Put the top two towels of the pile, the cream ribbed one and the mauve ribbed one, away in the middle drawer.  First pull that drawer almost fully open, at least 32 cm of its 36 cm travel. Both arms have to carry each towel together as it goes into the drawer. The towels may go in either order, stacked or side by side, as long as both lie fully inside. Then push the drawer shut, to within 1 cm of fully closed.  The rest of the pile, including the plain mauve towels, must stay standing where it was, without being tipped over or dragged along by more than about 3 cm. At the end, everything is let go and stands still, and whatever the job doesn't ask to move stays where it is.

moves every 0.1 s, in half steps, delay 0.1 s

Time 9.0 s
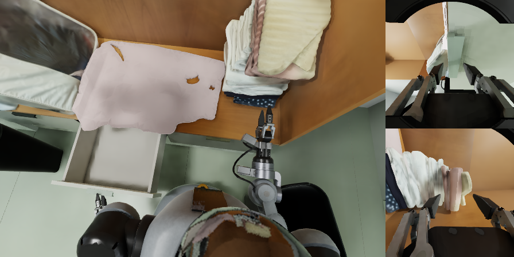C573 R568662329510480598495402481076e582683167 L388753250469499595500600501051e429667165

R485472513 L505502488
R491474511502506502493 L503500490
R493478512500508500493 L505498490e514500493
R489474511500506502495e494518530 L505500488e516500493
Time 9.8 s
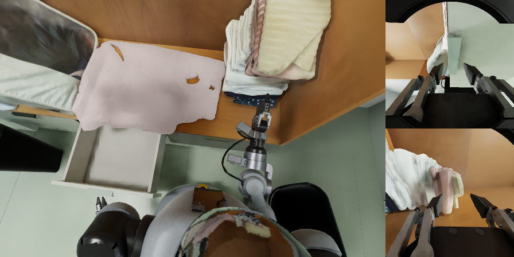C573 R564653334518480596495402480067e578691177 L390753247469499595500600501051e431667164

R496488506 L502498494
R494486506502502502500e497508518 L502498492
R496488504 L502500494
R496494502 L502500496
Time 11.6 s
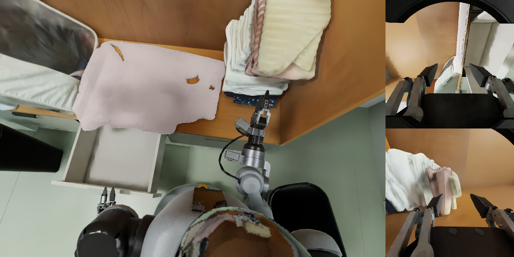C573 R563650335520479596496402480067e576693181 L412725260502495600501600505078e422645156

L557480553506512500500
L536486536504508500500
L536486536504508500505
L546486541504512500505
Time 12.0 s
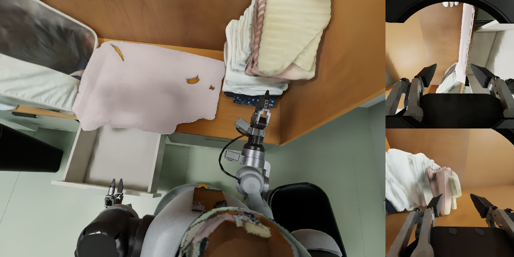C573 R563650335520479596496402480067e576693181 L421722268509492599501600508083e421647158

L557478553506514500500e500520508
L536486536504508500500e506516504
L534484534506506498500
L544484541504510500500
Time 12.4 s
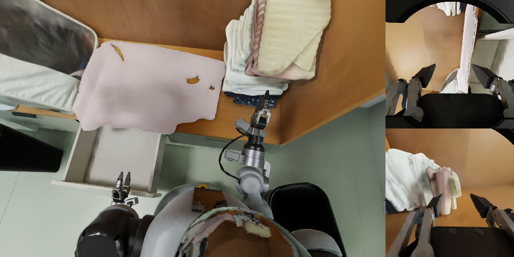C573 R563650335520479596496402480067e576693181 L430719276516489598502599511087e421650159

L557480553506514500500
L536484536504508500500
L536482534504508500509
L546478539504512500509
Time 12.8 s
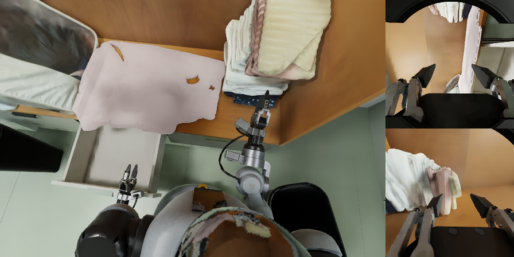C573 R563650335520479596496402480067e576693181 L438717284523486596504599513088e419653161

L555470549506514500507
L534480530504508500500
L534478528502510500500
L544472537500514500500
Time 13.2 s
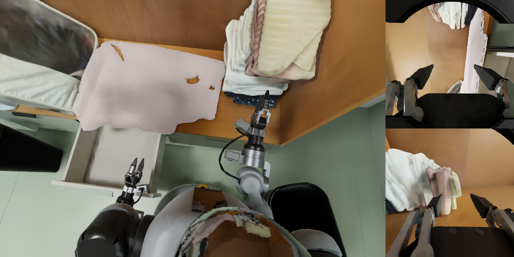C573 R563650335520479596496402480067e576693181 L447713291529484594505599515096e417656164

L553458547504516500500
L534472528502510500500
L542462534500512500500
L561446549500520502500
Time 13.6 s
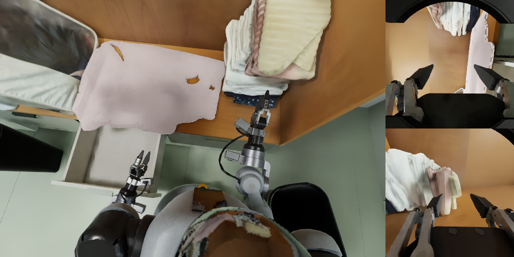C573 R563650335520479596496402480067e576693181 L455708298538484591506599515096e413657167

L572418560502524502500
L570414560500524502500
L569412558500524500500
L569410558502524500500
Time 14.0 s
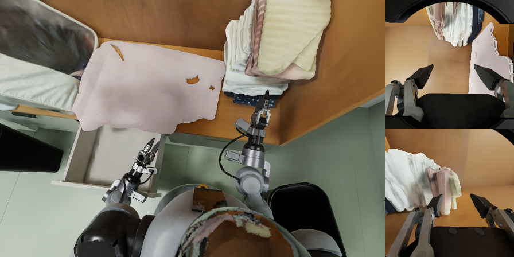C573 R563650335520479596496402480067e576693181 L468695309552487584506599512096e406657174

L569412556502524502500
L569412556502524502500e452518575
L569412554500524502500e453522587
L573416552500526502500
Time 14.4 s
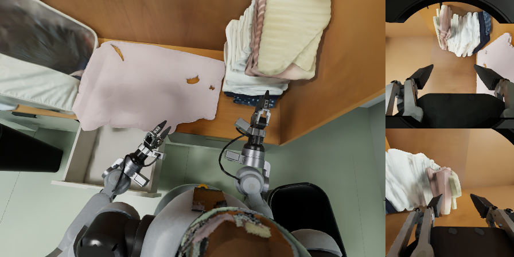C573 R563650335520479596496402480067e576693181 L482680320566489574506599510096e397661187

L573416552500526502500
L571416554500526502500
L569416552500526502500
L569420552500524502500
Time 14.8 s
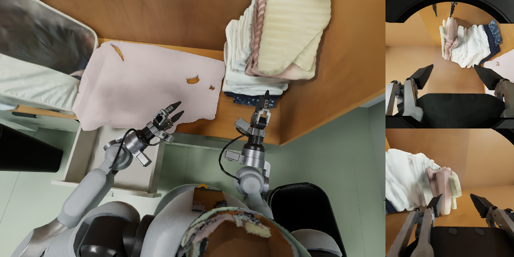C573 R563650335520479596496402480067e576693181 L496664331578491561507600507096e391666209

L567424554500524502500
L567424554500524502500
L564424558500522504500
L564424558500524504500
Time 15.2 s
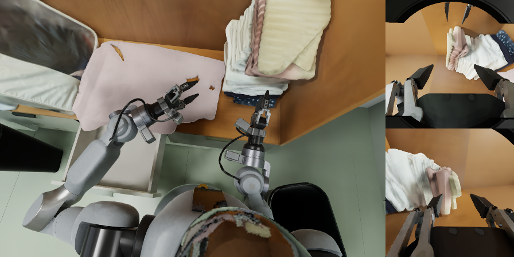C573 R563650335520479596496402480067e576693181 L511649342588493547506600504096e391671236

L564422558498524502500
L564424560498522502500
L564424560498522502500
L564426562498522502500
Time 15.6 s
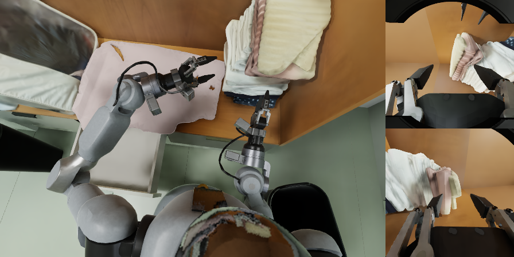C573 R563650335520479596496402480067e576693181 L525633352595495530505600502096e400673264

L535456542500512502500
L507488520e505484524
L498506502e492492500
hold
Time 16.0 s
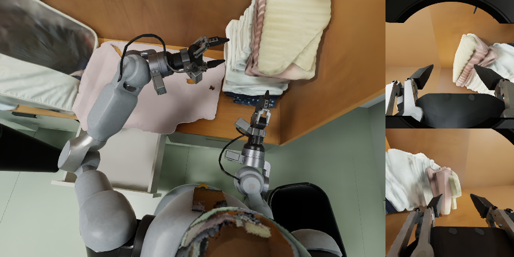C573 R563650335520479596496402480067e576693181 L531626359597496523503600502096e407669278

hold
hold
hold
hold
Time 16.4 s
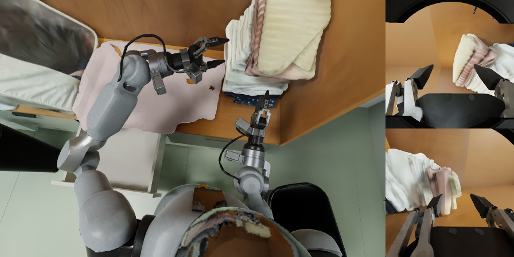C573 R563650335520479596496402480067e576694182 L531626359597496523504600502096e407669278

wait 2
R508492528496504500500
R515484555494506500500
R515476553498506502500
R519480553498506502500e505524580
R519482559494506502500e513522591 Le488486503
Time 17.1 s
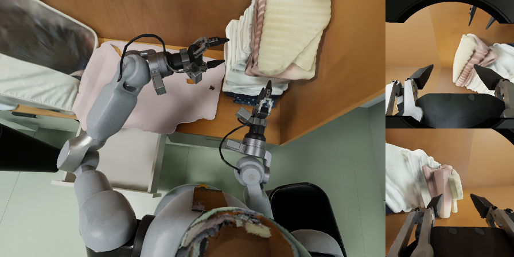C573 R566648344524483596496401484067e573698193 L531626359597496523504600502096e407669278

R515478553496504500500 Le486484503
R510480541498504500500
R510490529
R507492520e516502533
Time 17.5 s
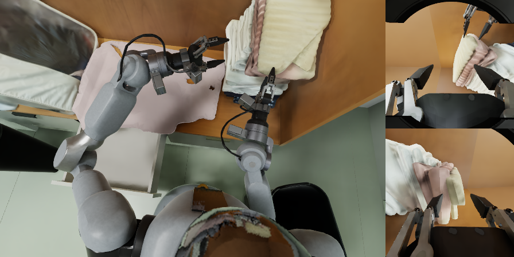C573 R569645354527486595496401487067e574701207 L531626359597496523504600502096e405667278

R505498510500502500460e519500519
R500498504500500500460 Le492488502
R498500502500500500460 Le492490502
R500502500498500500460
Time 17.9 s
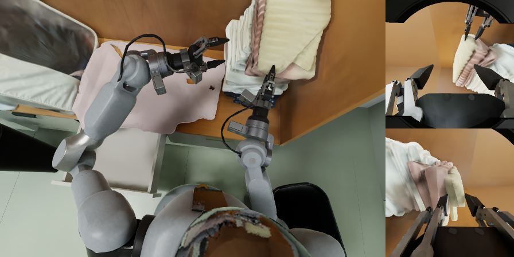C573 R569644355528486595496401486041e576701211 L531626358597496523504600502096e405666278

R500502500498500500460
R500502500500500500460
R500488500 L521498523
R500474498 L541498544502500500500
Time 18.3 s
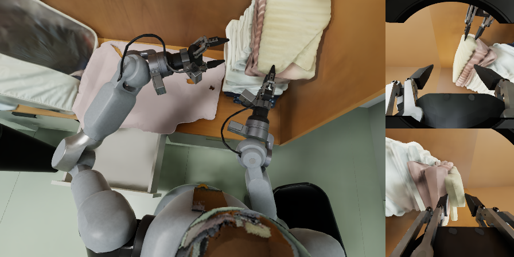C573 R569644355528486595496401487041e576701211 L532625359597496523504600502096e405666279

R500476498 L530504536
R498462494 L526506541502500500495
R498444492 L539502550504500500495
R500448492e516498531 L530502536e524486531
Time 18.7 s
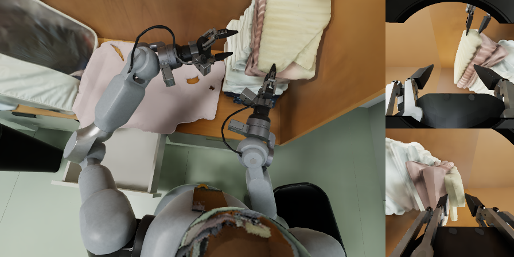C573 R569641355528489595496401490041e576701214 L539625366597495522505600503094e413667286

R500446492506500500490e520498533 L522504535502500502495e516482527
R500450492 L524502541
R500444492506500500490 L532502538
R500460492 L515504523
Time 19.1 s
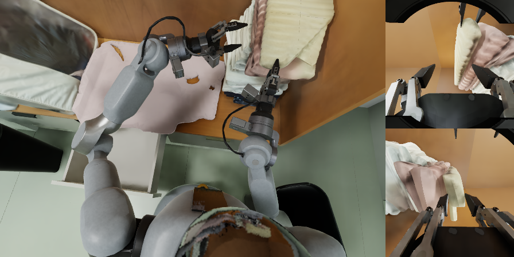C573 R569635355528489595496401490041e578701219 L545624373597495522504600504088e419665292

R500468494e513498517 L511504519
R502470494e517496517 L513502519502500500500e503480516
R502468494 L517502519e501478516
R502472494 L511506519
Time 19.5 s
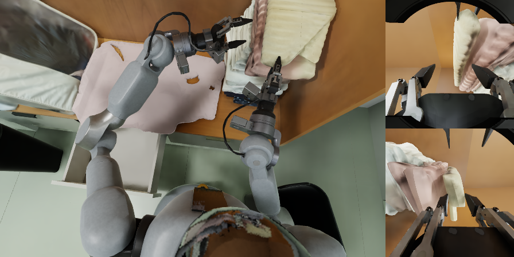C573 R569632355528489595497401489041e579701222 L549624376598494521505600505088e422663296

R500474494 L507506516
R500474494 L509504512502500500500
R502474494 L509504512e497482510
R502476494 L509502512e495478510
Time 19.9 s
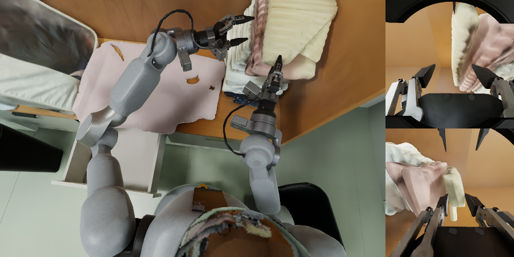C573 R569630354528489595497401489041e579701224 L551624379597494521505600505088e423661297

R502476494 L505502514
R502478494e511498509 L501502510
R502478496e511498509 L502502504
R502480496 Le494492502
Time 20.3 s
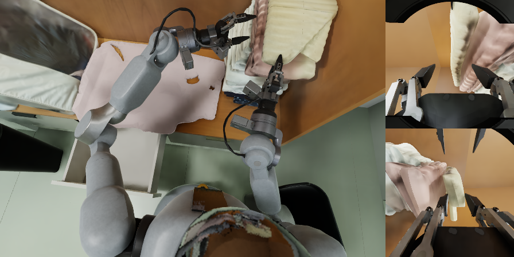C573 R569629354528489595497401489041e580701225 L552625380597494522505600506088e423658299

R502482496 Le494492502
R502484496 L496502502
R502484496 L496502504
R502488496 L498502502
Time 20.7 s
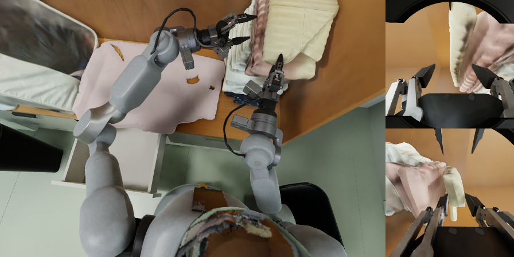C573 R569628354528488595497401489041e580700225 L552625380598494521505600506088e423658299

R502492496 L498500502
R502496498
hold
hold
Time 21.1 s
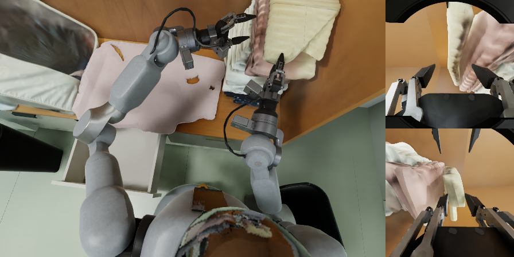C573 R569627354528487595496401487041e580700225 L552625381597494522505600506088e423658300

hold
L530500506502502500500
L559500513502506502500
L571502510500510502500
L563502518500508502500
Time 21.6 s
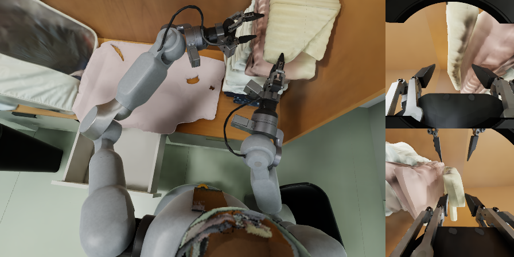C573 R569627354528487595496401487041e580700225 L560624381598494518505600506088e429656303

L565506522500506502500
L547504515e531470524
L535504512500504502500e519466521
L533502516
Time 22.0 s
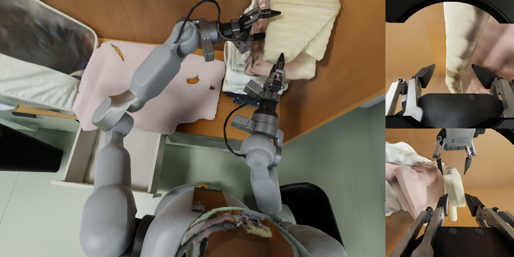C573 R569627354528487595496401487041e580700225 L571624384599494514505600506088e439652308

L533502508500504500500
L524504505
L510506507500500502460e502478508
L506502502500500502460e494480506
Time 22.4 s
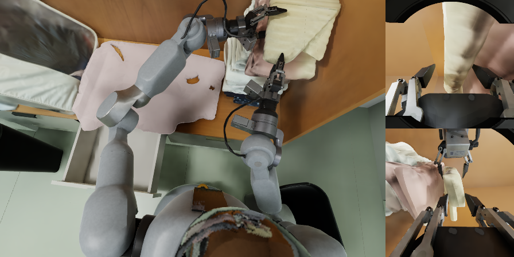C573 R569627354528487595496401487041e580700225 L576624386599494512505600506083e443649311

L500500500500500502460
L498502502500500500460
L500504500500500500460
L500506502500500500463
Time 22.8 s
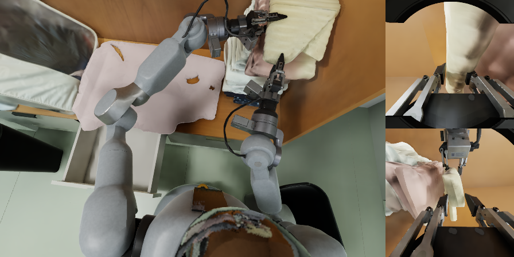C573 R569627354528487595496401487041e580700225 L576624386599494511505600506038e442647311

L500504500500500500463
L500504500500500500463
R490480499 L492486498
R480462497 L482466499
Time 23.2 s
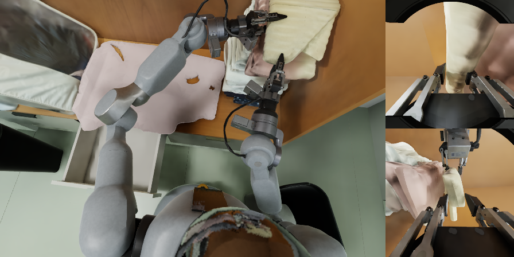C573 R569627354528487595496401488041e580700227 L576624386599494511505600506038e442646311

R472442496 L474446496
R472436496e494488572 L474440494e468460504
R482458497e507490550 L484462497e478470503
R492480496 L496484496
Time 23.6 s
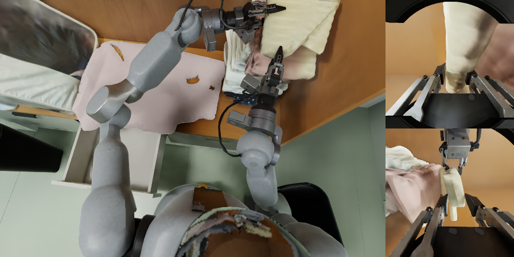C573 R564619353528488595496401488041e577699236 L571615386599494512505600506038e438643312

R498496498
R498496498
R498496498
R498496498
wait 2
R478500499500490502490 L470504500500492504490
R458502498500482504490 L440504501500482506490
